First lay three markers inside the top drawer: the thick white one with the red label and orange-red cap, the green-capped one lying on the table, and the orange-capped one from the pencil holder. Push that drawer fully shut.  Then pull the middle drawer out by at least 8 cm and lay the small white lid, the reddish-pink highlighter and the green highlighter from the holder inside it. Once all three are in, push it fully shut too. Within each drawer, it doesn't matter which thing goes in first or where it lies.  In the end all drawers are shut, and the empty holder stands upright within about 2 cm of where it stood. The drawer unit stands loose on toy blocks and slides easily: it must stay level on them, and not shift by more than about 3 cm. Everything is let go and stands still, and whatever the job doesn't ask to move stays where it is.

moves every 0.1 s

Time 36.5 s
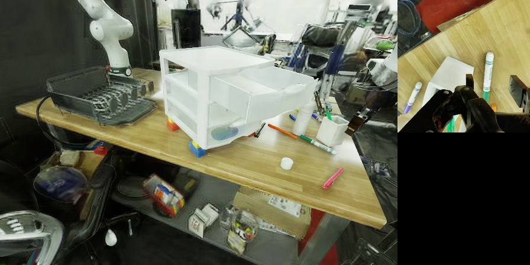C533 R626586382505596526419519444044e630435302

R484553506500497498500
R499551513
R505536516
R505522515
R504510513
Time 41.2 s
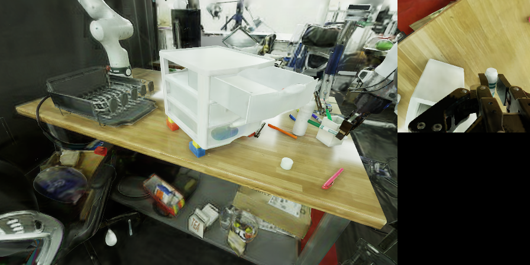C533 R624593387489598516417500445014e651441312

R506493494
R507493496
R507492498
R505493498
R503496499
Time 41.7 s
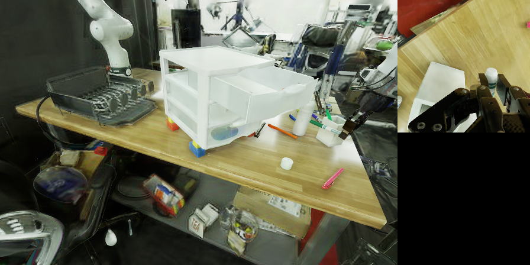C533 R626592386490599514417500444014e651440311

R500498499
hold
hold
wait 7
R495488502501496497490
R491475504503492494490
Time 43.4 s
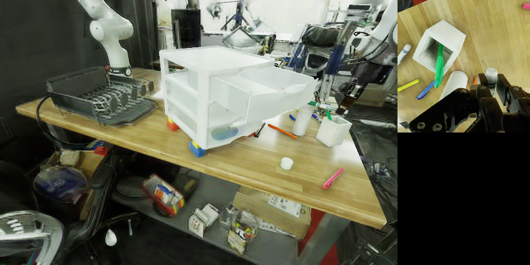C533 R615567390501598522434517427014e636431290

R479404499510483487490
R473408497508483492490
R466411497507483495490
R453421494503481500490
R443431492499479502490
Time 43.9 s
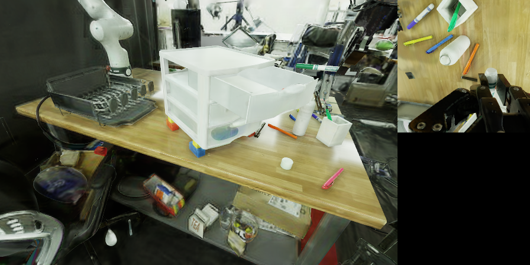C533 R601536389502595530453528416014e626429264

R431448487494476504490
R424461484491475505490
R419477482487474506490
R416488481485474506490
R417497483484474506490
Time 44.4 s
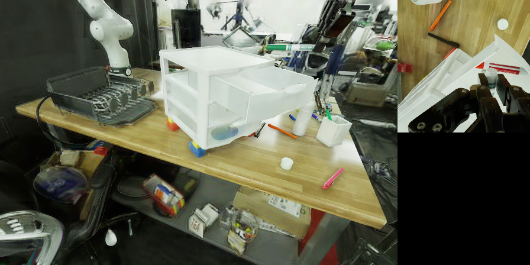C533 R572523379490598517482515403014e627429262

R418503486484474506490
R431517493486479505490
R444529498489484504490
R463547505492490503490
R477560510495495502490
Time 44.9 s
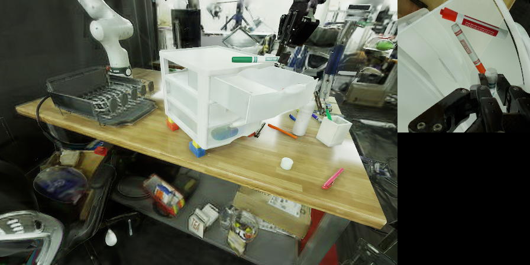C533 R550531372483599500504500400014e627429278

R487560514498498501490
R492557515
R495547513
R496539511
R497524509503500500490
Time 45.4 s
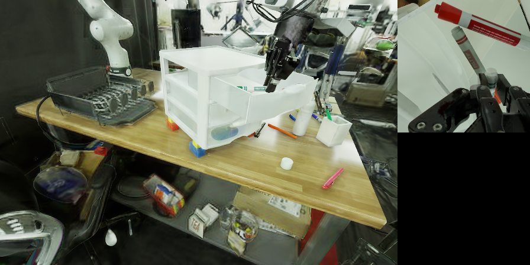C533 R548549374482598496506497400014e626432291

R499514508503501499490
R499506508504501499490
R500503508504501499490
R500502508503501499514
R501503507503502499512
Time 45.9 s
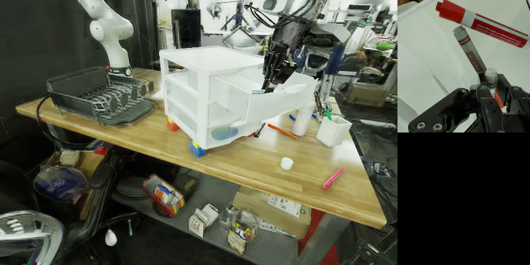C533 R547551375482598497507498400018e625432293

R501503506502502499512
R501503504
R500503502
R500502501
hold
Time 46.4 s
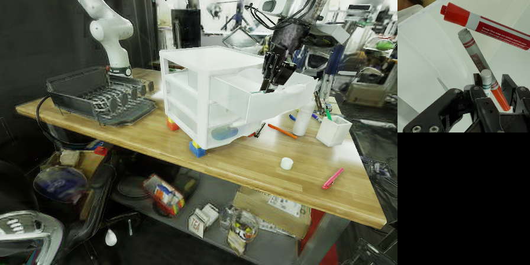C533 R548552376483599499506500400026e625432294

hold
hold
hold
hold
R500487500
R500475499
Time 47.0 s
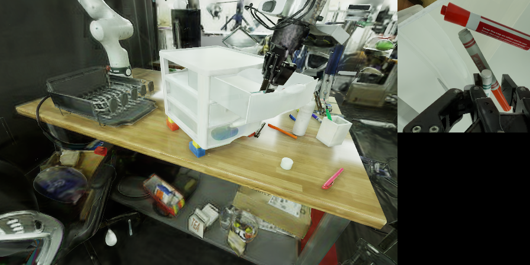C533 R547551377483599499506500400026e625432293

R501455497
R504438494
R508437486498503501500
R513442478496506502500
R518462469491518504500
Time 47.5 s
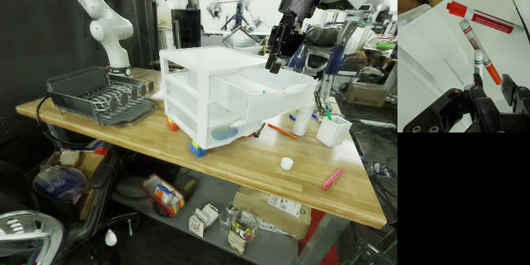C533 R548534375482598499500500400026e627430283

R521478464486529505500
R526494458483537506500
R529503453481540507500
R530506452481542507500
R529506452481543507500
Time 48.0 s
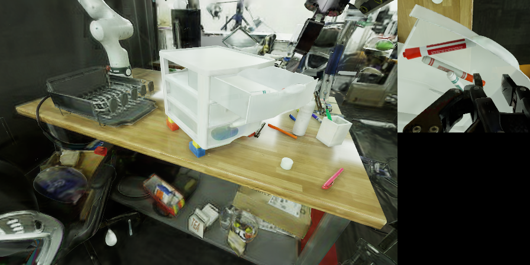C533 R556533364471595490456477413026e629428270

R525504455482542507500
R522502457483540507500
R516501462487530506500
R511501465491522504500
R504512473494514503500
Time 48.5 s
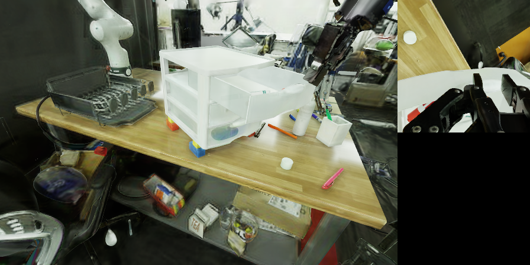C533 R562536352460591488427461444026e631428258

R498523480496510503500
R493530493498506502500
R490534503498504502500
R483525514498502502500
R478516522
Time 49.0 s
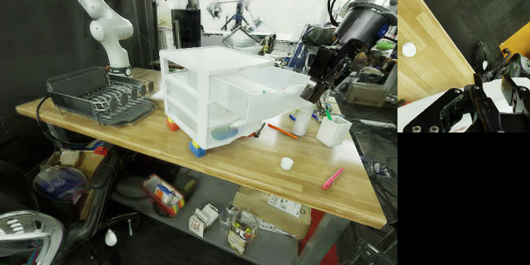C533 R562545351459591490423460450026e631428262

R470507532
R465501541
R462500547
R460500551
R459500554
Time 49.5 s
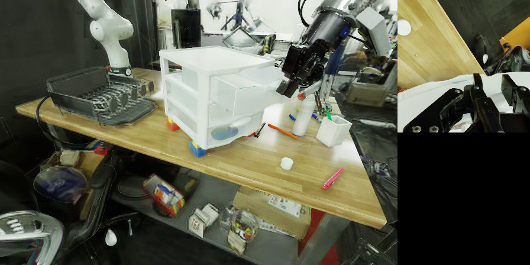C533 R552546364459591490423460450026e628429278

R459500555
R461500551
R464500547
R470500539
R474500532
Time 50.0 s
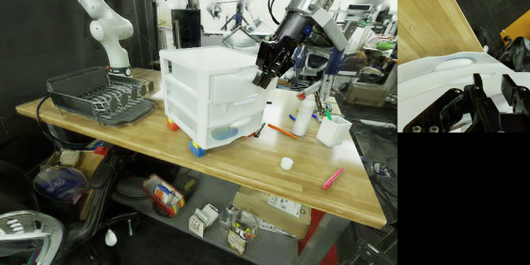C533 R542547380459590489424459450026e626433296

R481499521
R487498512
R491497506
R493496503
R494496501
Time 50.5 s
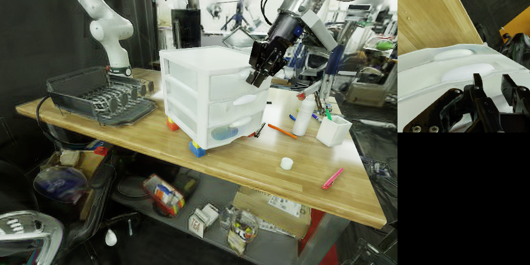C533 R540547384458590489424458451026e625435301

R495496501
R496497501
R496497501
R496497501
R497498501
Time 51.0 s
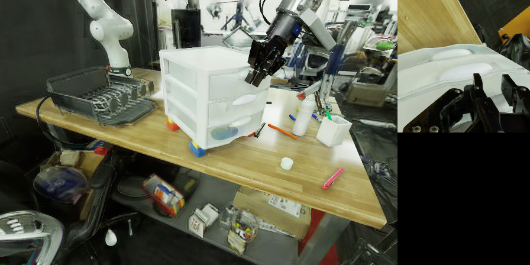C533 R539547384458590488424458450026e625435301

R498498501
R500498502
R501499502
R501499502
R501499502
R501499502
R501499501
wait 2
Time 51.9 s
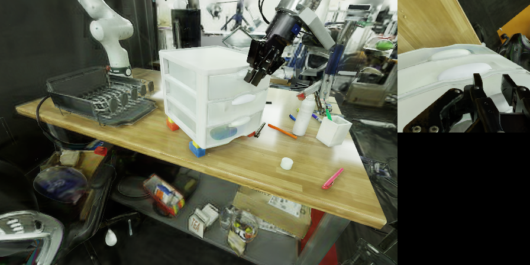C533 R538546384457590488424457451026e625435301

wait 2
R509501491
R517501483
R522505479499506507500
R526510476498511514500
R527515478497517522505
R527519481497521527505
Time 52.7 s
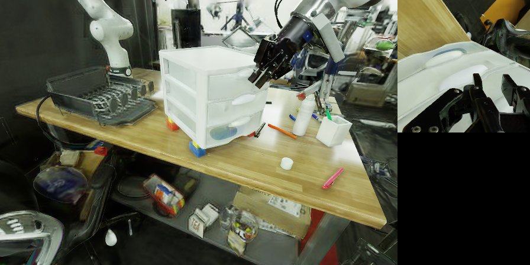C533 R541547382439579491428440464029e627434298

R525522486497524529506
R524523489497525530500
R522524490496526530500
R519523490495525532500
R517523493495525533500
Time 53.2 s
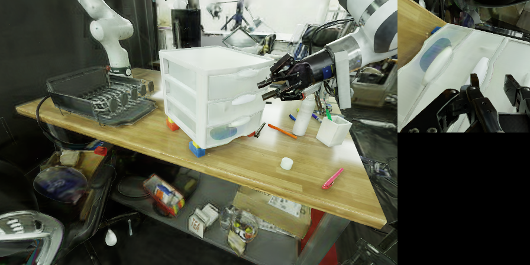C533 R546552381412546513453412492033e631434300

R517524495495526533500
R516523496496523529506
R515522496497521525506
R511517495499514516500
R508513494500508508500
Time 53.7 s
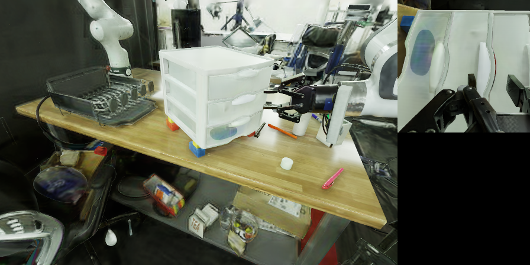C533 R549558382407515534486401506039e635440312

R506508492501504502500
R505504492
R505502492
R505503491
R504503490
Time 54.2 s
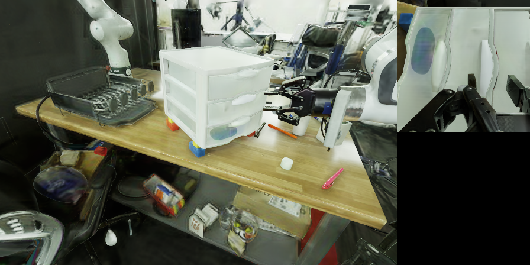C533 R550559382408513537488401506039e636441314

R504502491
R503500493
R501499496
R500498498
R499498500
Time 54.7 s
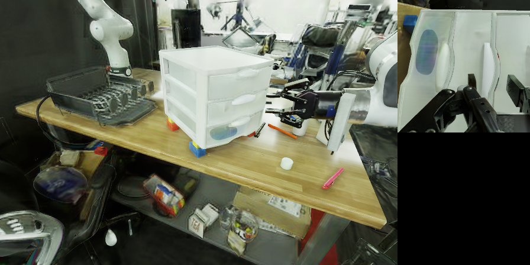C533 R551559380408514537487401505039e635440313

hold
hold
hold
hold
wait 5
R488502505
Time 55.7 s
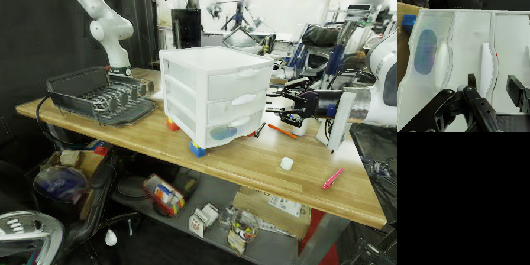C533 R550559380408514537487401505039e635440313

R476503509
R468503513
R463505515
R465507516
R469509516
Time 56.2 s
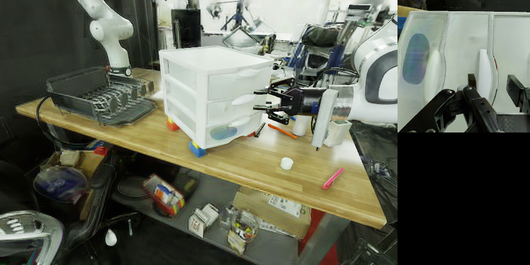C533 R541558383408513537488401505039e632442315

R479509513
R487509510
R493508507
R496506506
R497505505500500499462
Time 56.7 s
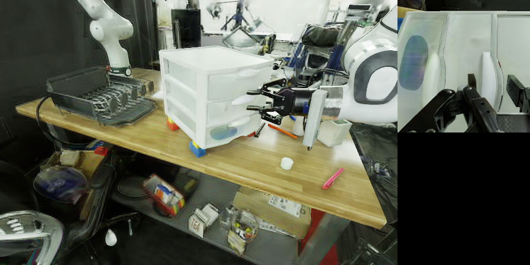C533 R538560385408513537488401506037e631444318

R497504505501500499462
R497504504501500499465
R497503503501500499475
R498501502501500500484
R498499502501500500489
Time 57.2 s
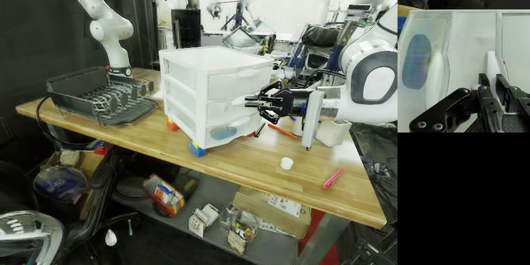C533 R537561385408515537487401506011e631445319

R499499502501500500489
R499499502501500500489
R503499496
R507499490
R515499478
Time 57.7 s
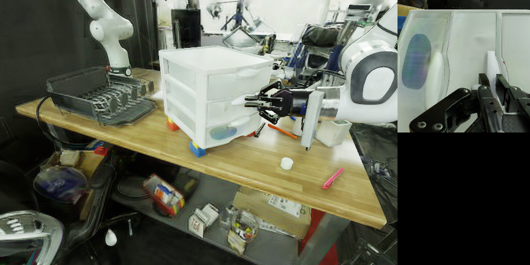C533 R537561385408514537487401506011e631444319

R523499466
R531498454
R536498446
R539498441
R541498440
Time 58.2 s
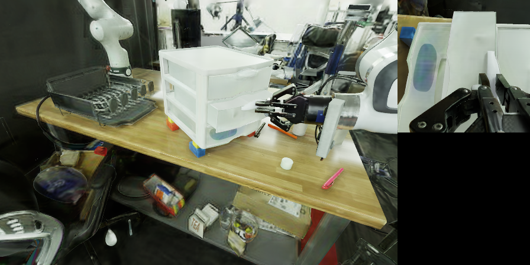C533 R544561375408513537488401505011e633441314

R541498439
R542498439
R539498443
R537498447
R529498459
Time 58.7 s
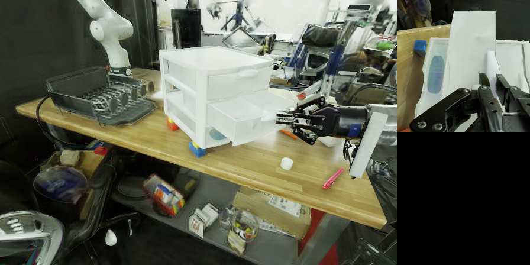C533 R553561360408513538488401505011e634437307

R522498470
R517498479
R514498484
R513498485
R511498488
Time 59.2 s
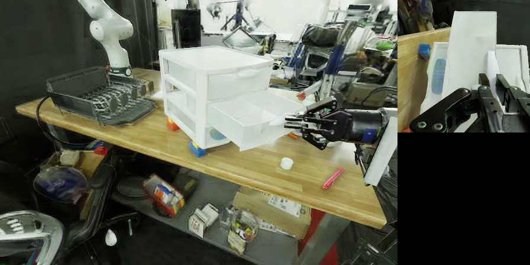C533 R556561355408514537487401505011e634435304

R508498492499499500524
R504498497499500500524
R501498500499500500524
R498498502499500501515
R496498503499500501506
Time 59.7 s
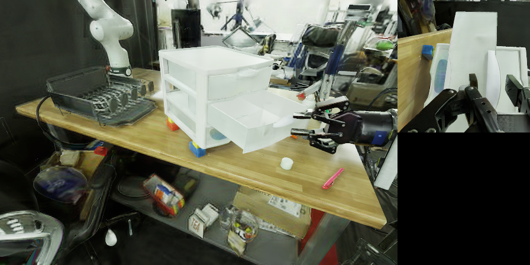C533 R559561353408515537486401505036e634434301

R496498503
R496499503
R496499503
R496499502
R497500501
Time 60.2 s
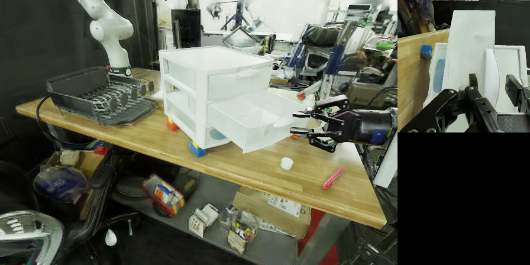C533 R559560353408514537487401506036e634434301

R497501500
R498501500
R498501500
hold
hold
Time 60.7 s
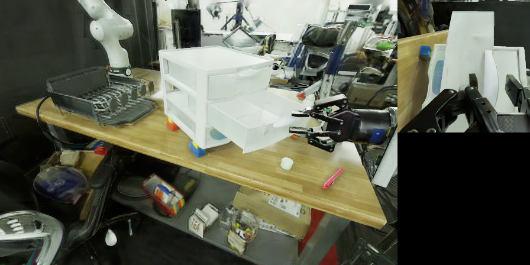C533 R558560353408514537487401505036e634434301

hold
R500502501
R500502501
R500502501
R500502501
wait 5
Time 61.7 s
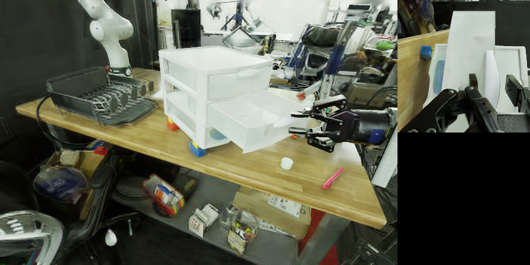C533 R558560353408514537487401506036e634434301

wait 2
R511496496
R522492492
R538491498505498495500
R551489504508496489500
R564490521515493480500
R570492533520491474500
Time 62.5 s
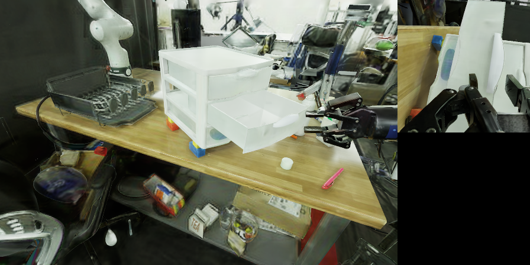C533 R571561357409523534475403498036e636432296

R573493543524488469500
R574496547526487466500
R573499549527486465500
R573501548527486465500
R573503548526485465505
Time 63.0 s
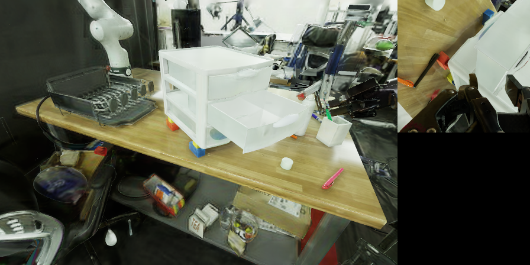C533 R597561376421552533439429466036e638429287

R574505548526485464505
R574506549526485464505
R574508549525484465500
R566512546524484466500
R559517543522485467500
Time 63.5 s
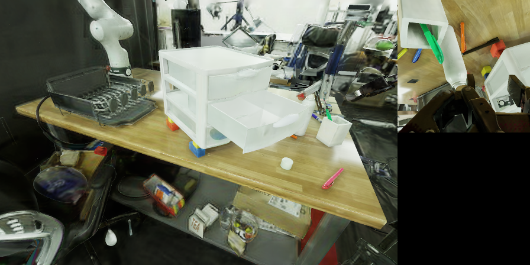C533 R623561395444571543424477439041e640430290

R542525538516487475500
R528530536511490483500
R511534531506494491500
R500536527503496495500
R498528518502497497500
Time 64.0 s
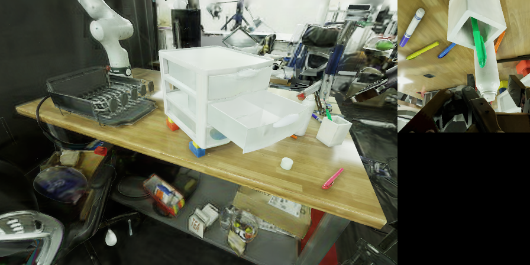C533 R630570406453575547426497432041e643434302

R499519511501497497500
R503509506502498497500
R505503503502498498500
R505501501502498498500
R505501500502498498500
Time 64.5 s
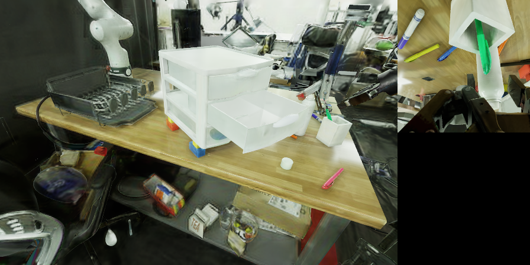C533 R629573408454576546427498431041e643437306

R504501500
R504501500
R503501500
R503501499
R502501499
